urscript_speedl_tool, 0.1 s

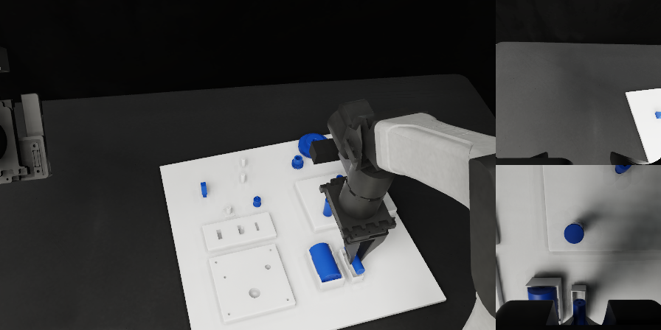R 163 663 411, -5 99 12, 97 3 24, 11. L -304 488 433, -9 67 74, 99 -2 13, 74. Camera 706, 0 74 67, 100 0 0

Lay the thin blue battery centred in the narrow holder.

speedl(in_tool([0.000, 0.020, -0.007, 0.14, 0.02, 0.17]), a=5) # right
rq_move(255) # right
speedl(in_tool([0.000, 0.000, 0.000, 0.00, 0.00, 0.00]), a=5) # left
rq_move(1) # left
